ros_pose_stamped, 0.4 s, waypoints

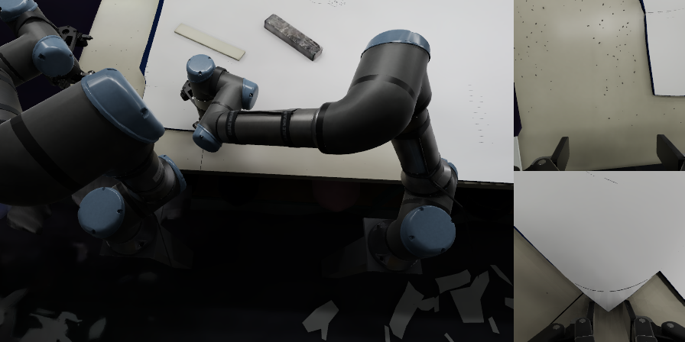R 367 188 16, -1 -1 -100, 72 -69 0, 33. L 370 560 173, 0 0 -100, -8 -100 0, 87. Camera -178 25 955, 39 0 -92, 5 -100 2
right_pose: {position: {x: 0.3669, y: 0.1876, z: 0.0162}, orientation: {x: 0.920, y: 0.391, z: -0.004, w: 0.002}}
right_gripper: {position: 0.0328}
left_pose: {position: {x: 0.3700, y: 0.5595, z: 0.1734}, orientation: {x: 0.999, y: -0.042, z: 0.001, w: 0.002}}
left_gripper: {position: 0.0874}

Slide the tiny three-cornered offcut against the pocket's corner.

right_pose: {position: {x: 0.3659, y: 0.2031, z: 0.1065}, orientation: {x: 0.946, y: 0.325, z: -0.001, w: -0.001}}
right_gripper: {position: 0.0724}
left_pose: {position: {x: 0.3700, y: 0.5594, z: 0.1734}, orientation: {x: 0.999, y: -0.041, z: 0.001, w: 0.002}}
